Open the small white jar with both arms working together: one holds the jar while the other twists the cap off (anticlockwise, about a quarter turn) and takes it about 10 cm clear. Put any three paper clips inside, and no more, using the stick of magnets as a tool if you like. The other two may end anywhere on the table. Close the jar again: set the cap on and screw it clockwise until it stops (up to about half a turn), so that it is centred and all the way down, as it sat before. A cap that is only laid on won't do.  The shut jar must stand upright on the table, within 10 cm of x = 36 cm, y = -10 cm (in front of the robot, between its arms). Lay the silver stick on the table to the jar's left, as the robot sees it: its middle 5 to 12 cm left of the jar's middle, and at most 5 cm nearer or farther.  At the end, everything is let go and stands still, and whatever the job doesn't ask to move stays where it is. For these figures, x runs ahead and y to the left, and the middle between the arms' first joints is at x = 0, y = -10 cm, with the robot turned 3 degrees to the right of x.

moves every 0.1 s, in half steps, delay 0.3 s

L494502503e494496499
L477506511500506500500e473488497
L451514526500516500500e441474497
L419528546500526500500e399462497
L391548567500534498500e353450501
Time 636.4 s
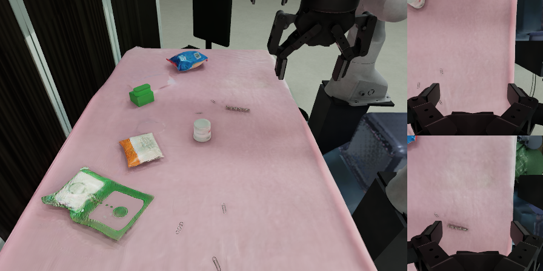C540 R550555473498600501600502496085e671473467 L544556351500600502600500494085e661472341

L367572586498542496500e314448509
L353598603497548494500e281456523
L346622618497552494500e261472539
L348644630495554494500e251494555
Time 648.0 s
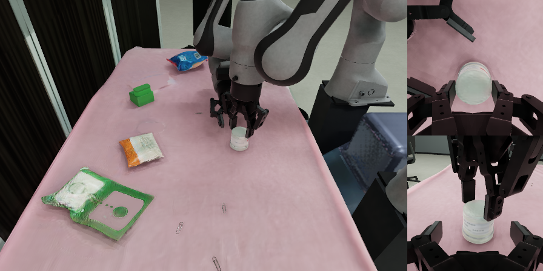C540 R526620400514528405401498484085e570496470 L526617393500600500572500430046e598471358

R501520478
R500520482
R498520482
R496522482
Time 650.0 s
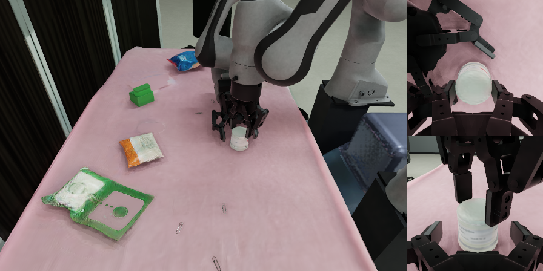C540 R527625392513529405401501487085e568499466 L526617393500600500572500430046e598471358

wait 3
R500498500498500500485
R498498500498500500485
R498498500498500500460
R498498498498500500460
R498496498498500500460
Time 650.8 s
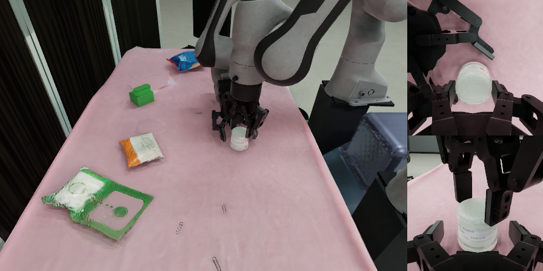C540 R527625392513529405401500487072e568499466 L526617393500600500572500430046e598471358

R498496498498500500460
R498498498498500500460
R502498498500500498460
R502498498500500498460
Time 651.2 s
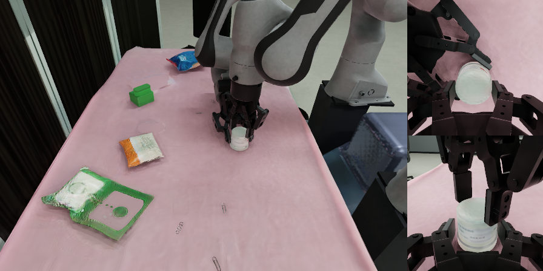C540 R526625392513529405401500487047e568499466 L526617393500600500572500430046e598471358

R502498498500500498460
hold
hold
hold
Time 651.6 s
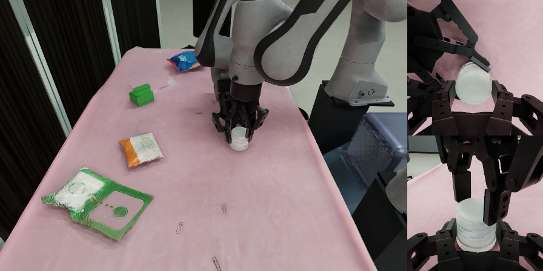C540 R526625392513529405401500487047e568499466 L526617393500600500572500430046e598471358

hold
L502502500500470498490
L502502500500440498490
L502502500500416498490
L502502500500406500490
L502502500500400500490
L502502500502398500490
L502502500502398500490
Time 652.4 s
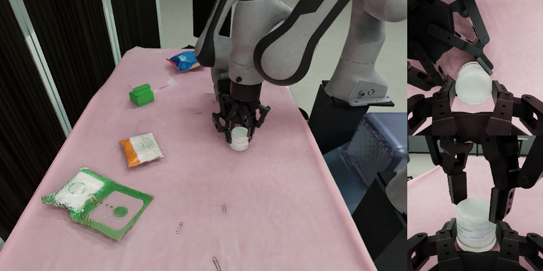C540 R526625392513529405401500487047e568499466 L526617393500600500591500458046e598471358

L504502500502398500490
L504502500502396500490
L504502502502396500490
L504498502502410500490
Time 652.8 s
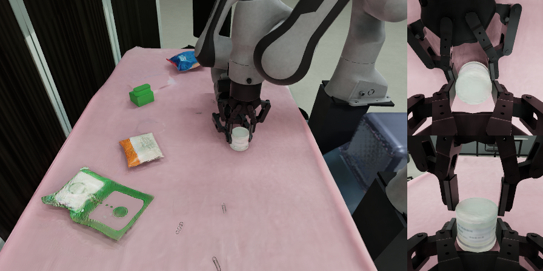C540 R526625392513529405401500487047e568499466 L526617392500600499600500508046e599471358

L504496502502424500490
L504490502502434500490
L504486502502438500490
L504480502504442500490
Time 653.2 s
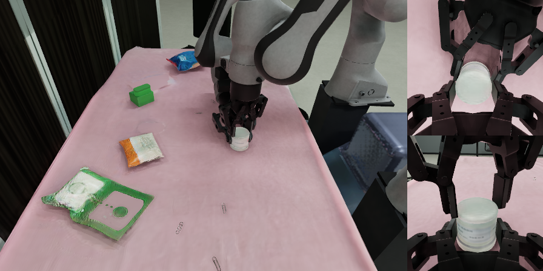C540 R526625392513529405401501487047e568499466 L526617392500600499586501552046e599471359

L504474504504444500490
L504468504504446500490
R498498504 L503462506504450500490
R497500506 L503452506504464502490
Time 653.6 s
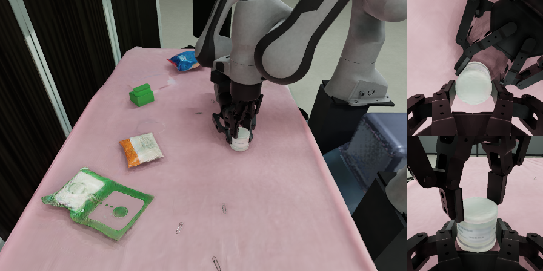C540 R526625392513529405401501487047e568499466 L526617392500600498567501574046e599471359

R497500506e501498492 L503442508504478502490
R497500508e501498492 L503442506504488502490
R497500506 L505446506504494502490
L508454499504498504490
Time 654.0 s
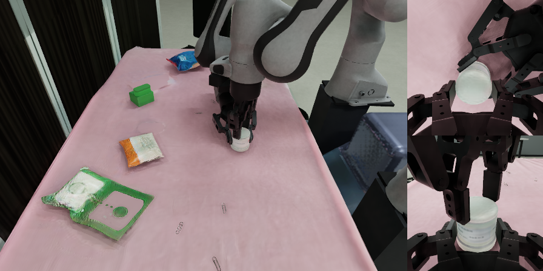C540 R527624391513528405401501487047e568499465 L526615391501600498551501586046e600471359

L511460495
R502498496 L523472469
R502500496 L534482444
L540486429
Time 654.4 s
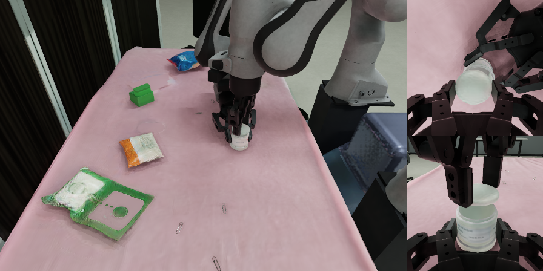C540 R526624393513529405401501487047e568498465 L525612390501600498549501587046e602470357

L542496423506502503490
L539504421507502505490
L538512425509504507490
L530506446507504507490
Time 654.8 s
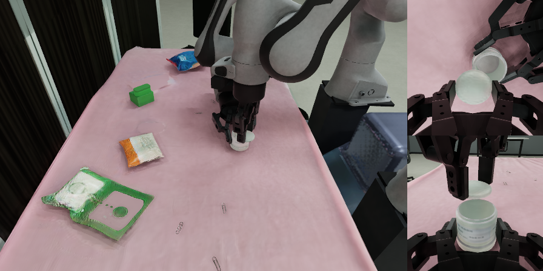C540 R526624392513529405401501486047e568498464 L528614383503600497548502588046e603469355

L526510459507504507490
L519510472507504507490
L513512476507504507490
L510508481507504507490
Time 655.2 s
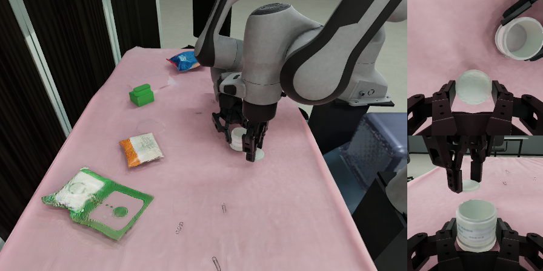C540 R526624392513529405401501487047e568498464 L534619370503600497547501588046e603469352

L507510487507502507490
L503510492507502507490
L501510494507502507490
L500508496505502506490
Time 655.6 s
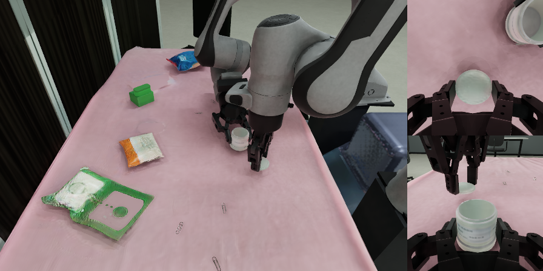C540 R526624392513529405401501487047e568498464 L536622366503600497548501588046e602469352

L498506498505502506490
L498506502505502506490
L496502504507502507490
L495502507505502507490
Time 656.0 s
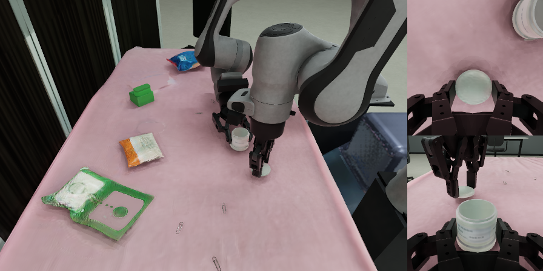C540 R526624392513529405401501487047e568498464 L537625364503600498548501587046e600470353

Re501500490 L495500507505502507490
Re501500490 L495496509505502506490
L495492509505502506490
L495490511507502505490
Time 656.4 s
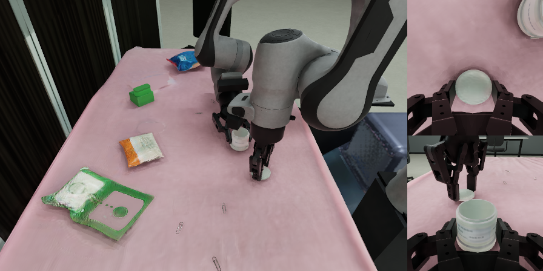C540 R526624392513529405401501487047e568498464 L537627364502600498549501587046e598471354

L493488511507502507490
L493488511505500507490
L495488507505500506490
L500490504
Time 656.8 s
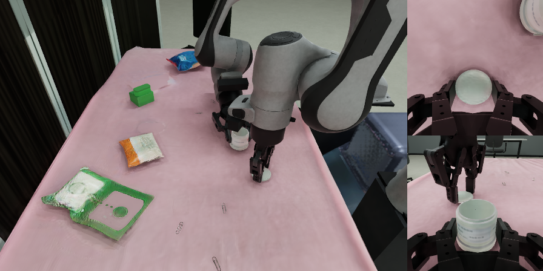C540 R526624392512528405401501487047e568498464 L537628364502600498549500587046e597471355

L502490504
R496498502 L504492502
L504492502
L504494502
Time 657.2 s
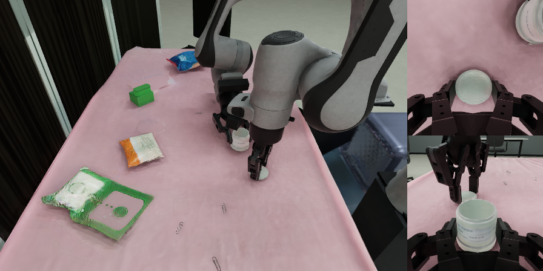C540 R527625392513529405401501487047e568498463 L536627365500600500549500587046e597471355

hold
hold
hold
hold
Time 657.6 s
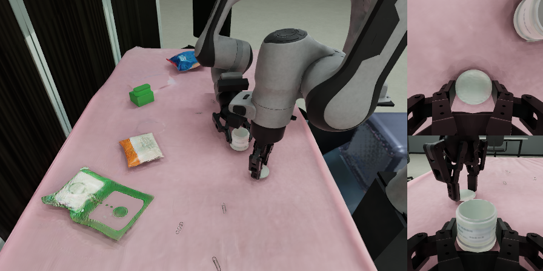C540 R526624392513529405401500487047e568498463 L536626365500600500549500587046e598471354

hold
L500508498
L500514498
L500516498
L498520498
L496520498
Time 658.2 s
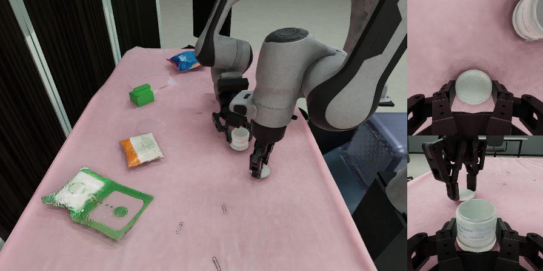C540 R526624392513529405401500487047e568498463 L536626365500600501549499587046e599470354

L496518498
L494516499498502500518
L494514499498502500518
L494512497498500500518
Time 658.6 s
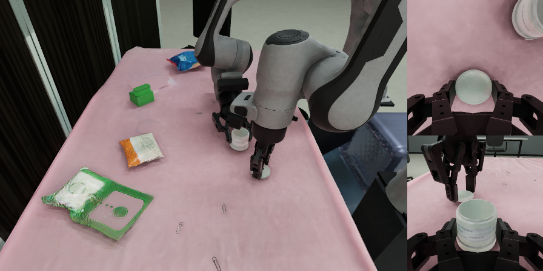C540 R526624392513529405401500487047e568498463 L537627365500600501549499587046e598471354

L494512497498500500512
L494510499
L494508499
L494506501
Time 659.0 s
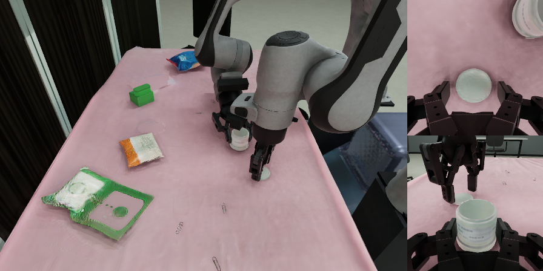C540 R526624392513529405401500487047e568498463 L537627365500600501549499587064e597471355

L494502503
L496500502
hold
hold
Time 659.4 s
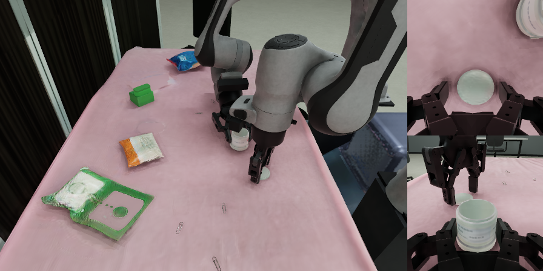C540 R526624392513529405401500487047e568498463 L536629365500600500549500587064e596472356

hold
L502480500
L502462500
L502460498
L504460498500502498500
L500460482500506498500
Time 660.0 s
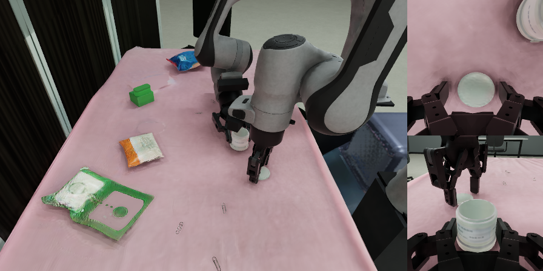C540 R526624392513529405401500487047e568498463 L536629365499600500549500587064e596472356

L494460464500512496500
L485462441500518496464
L475464422500524496464
L467468409500528498467
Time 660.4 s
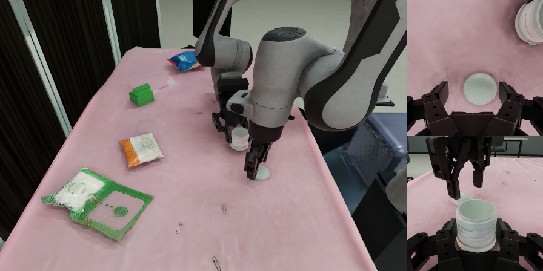C540 R526624392513529405401500487047e568498463 L533624363499600500552500585064e599470353

L478474430500522498477
L478478430500522496486
L478482430500524496495
L471482419500528496500
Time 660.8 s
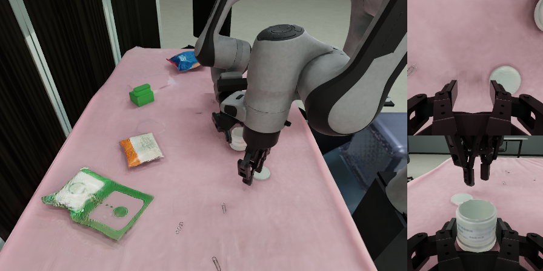C540 R526624392513529405401501487047e568498463 L528621352498600501561501579033e600470349

L479488436500520496500
L476492430499520494500
L474498429499524494500
L467500419499526494500
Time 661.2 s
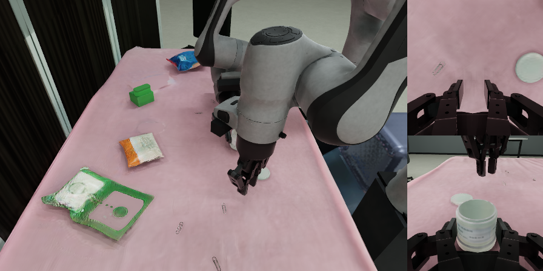C540 R526624392513529405401501487047e568498463 L523619342498600501570501571028e599470347

L474502434499520494500
L472504431499520494500
L470506429499522494500
L464506418499526494500
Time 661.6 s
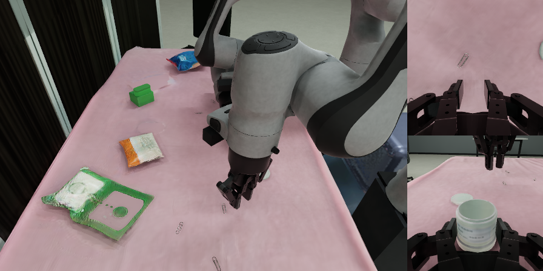C540 R526624392513529405401501487047e568498463 L519618332498600501578501563028e596471345

L474506434499518494500
L472510433500520496500
L470514433502522496500
L468514431502524496500
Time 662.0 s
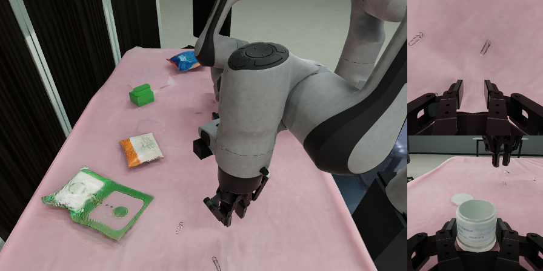C540 R526624392513529405401501487047e568498463 L514619322498600500585502553028e592473344

L476512448501518494500
L477516456501516494500
L480518466502514496500
L483516472502512496500
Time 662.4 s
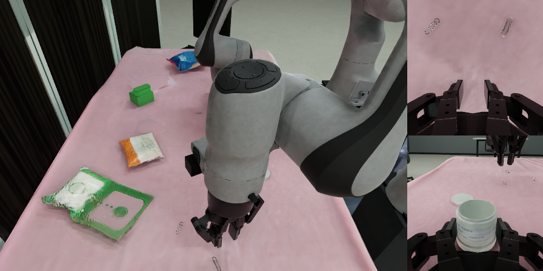C540 R526624392513529405401501487047e568498463 L510620312498600499590502544028e587475342

L487516477502510496500
L492516483502508496500
L495516489502506496500
L497516494
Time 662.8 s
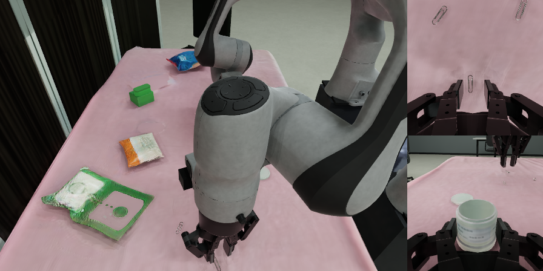C540 R526624392513529405401501487047e568498463 L507623308499600499593502538028e582478340

L498514496
L498512496
L498510496
L497508494
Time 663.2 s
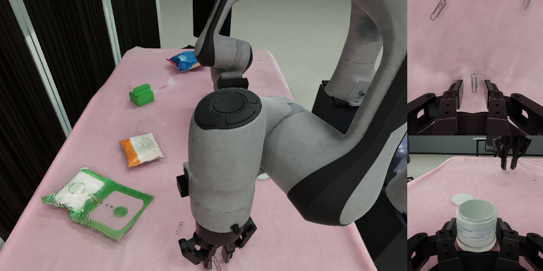C540 R526624392513529405401501487047e568498463 L507625307500600499593501536028e580480340

L497506494
L497506494
L497504494
L497506494
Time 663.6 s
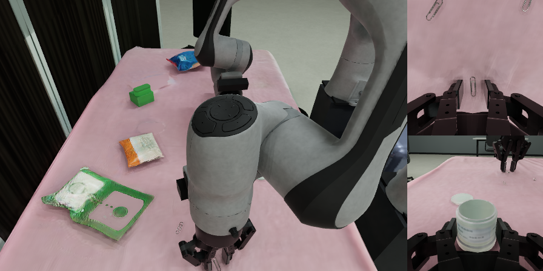C540 R526624392513529405401501487047e568498463 L507628307501600500594499535028e578481340

L497508494
L497508494
L497508494
L497508494
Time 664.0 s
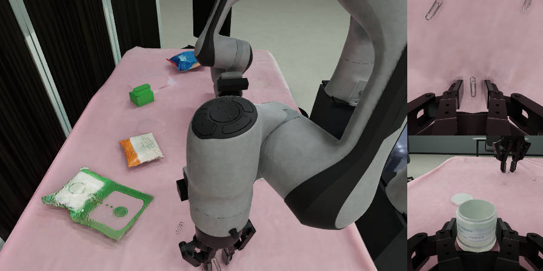C540 R526624392513529405401501487047e568498463 L507628307500600500594500535028e578481340

L497508494
L497508494
L497508494
L497508494
L497508494
L497508494
L497508494
L497508494
L497508494
L497508494
L497508494
L497506494
L497504494
L497504494500500500472
L497504494500500500472
L499502494500500500475
L504500496500500500485
L504502498500500500493
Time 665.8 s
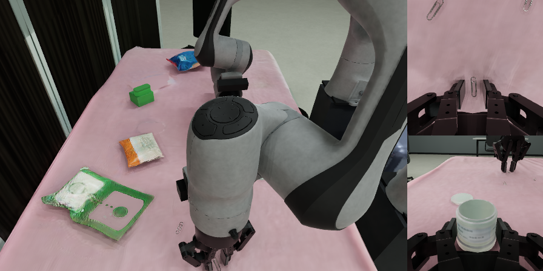C540 R526624392513529405401501487047e568498463 L506627307500600500594500535016e578481340

L504502498500500500493
L504502498500500500493
L504500498
L504502498
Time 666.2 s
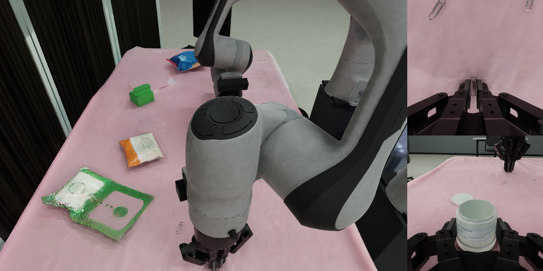C540 R526624392513529405401501487047e568498463 L506627307500600500594500535007e579481340

L504502498
L504500498
L504484498
L504466500
L508452513500502500493
L511436525
L518428552500506498493
L531424575
L541426592500504496493
L543440574
L547448573500502496493
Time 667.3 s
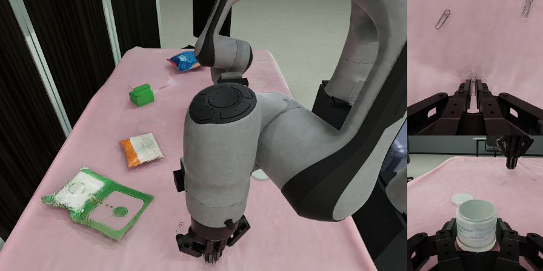C540 R526624392513529405401501487047e568498463 L504622311499600500595501532007e582478341

L549454573
L550456583500502496493
L546460569
L545462575
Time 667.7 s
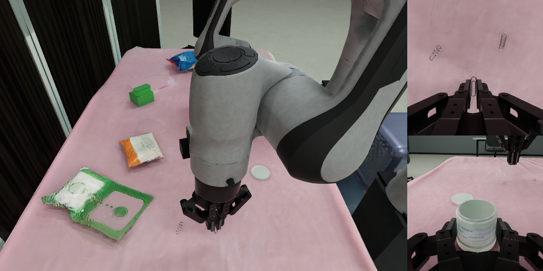C540 R526624392513529405401501487047e568498463 L506617322499600500595501530007e588475343

L547462579500500496493
L548464589500502496493
L545466573
L545468575
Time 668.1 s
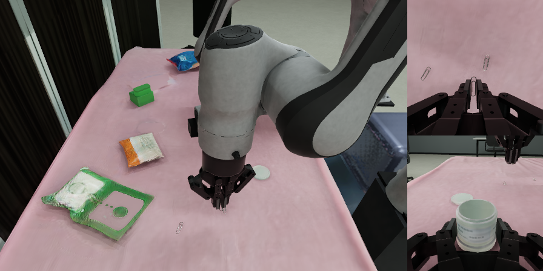C540 R526624392513529405401501487047e568498463 L509614334499600500596501528007e593472345

L545470577500502496493
L546470587
L542472572
L543474574498502498493
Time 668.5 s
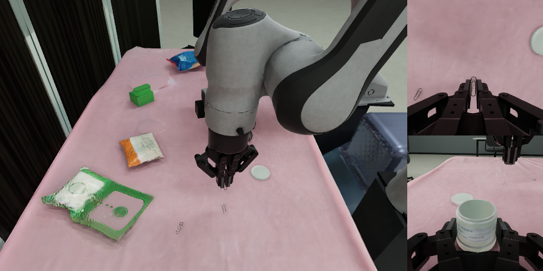C540 R526624392513529405401501487047e568498463 L512612346499600501597501525007e597470347

L545476573
L548476583498502498493
L542478566
L542478570498502498493
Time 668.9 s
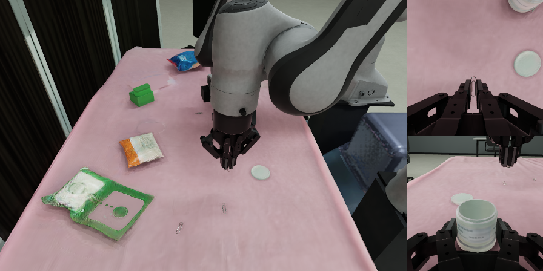C540 R526624392513529405401501487047e568498463 L515611358499600501597501523007e600469349

L540480570
L543480580496502498493
L539482562
L537484562496502498493
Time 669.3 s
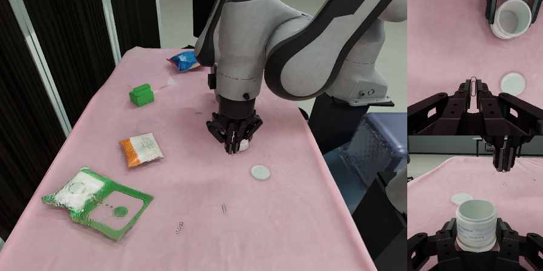C540 R526624392513529405401501487047e568498463 L518611370499600502598500521007e602469351

L535486556
L532486553496502498493
L530488547
L524488535
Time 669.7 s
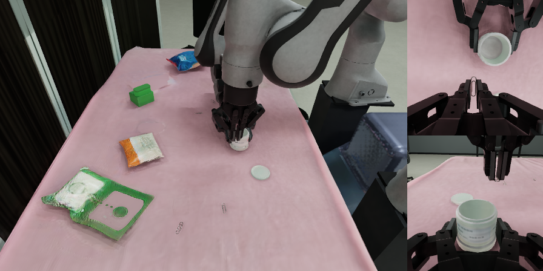C540 R526624392513529405401501487047e568498463 L521611381499600502598500519007e602469353

L519490528
L514492520
L512494517
L510496517
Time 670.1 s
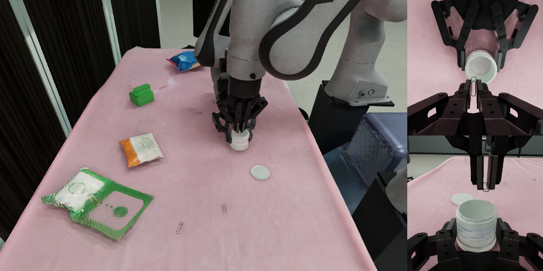C540 R526624392513529405401501487047e568498463 L524611389500600502599500517007e603469355

L510498515
L508498513
L507500509
L504502504
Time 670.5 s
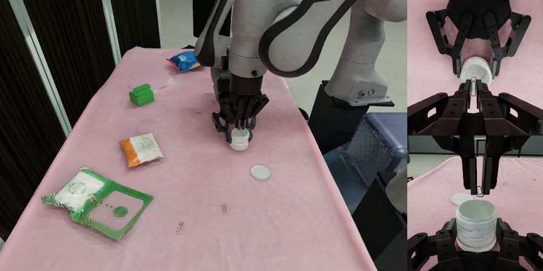C540 R526624392513529405401501487047e568498463 L525611391500600502599500517007e603469355

L504504502
L502500500
hold
L500494500
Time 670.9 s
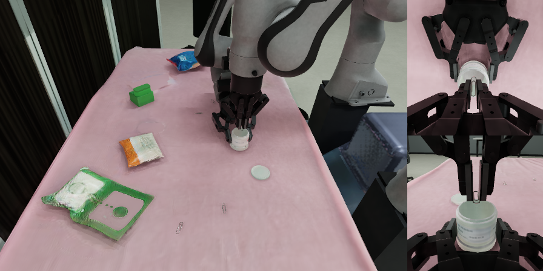C540 R526624392513529405401501487047e568498463 L526612393501600502599499517007e602469356

L500494500
L502494500
L502494500
L502494498
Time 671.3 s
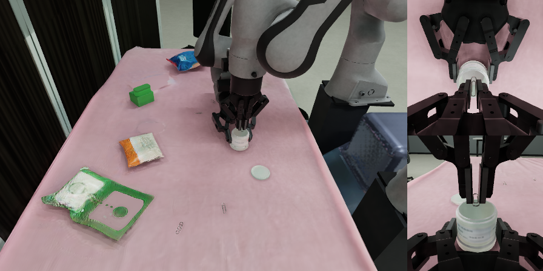C540 R526624392513529405401501487047e568498463 L526612393501600501599499517007e602470357

L502494496
L499494494
L501494494
L502494496
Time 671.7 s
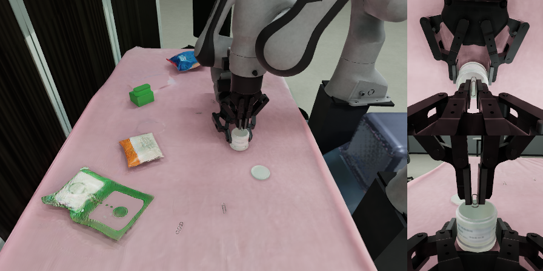C540 R526624392513529405401501487047e568498463 L526612393500600500598500518007e602470357

L504496498
L504496500
L506498499
L506500499
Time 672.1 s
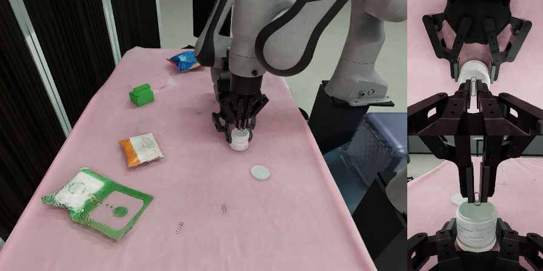C540 R526624392513529405401501487047e568498463 L525612393500600500598500519007e602470357

L506500497
L506500497
L506500497
hold
hold
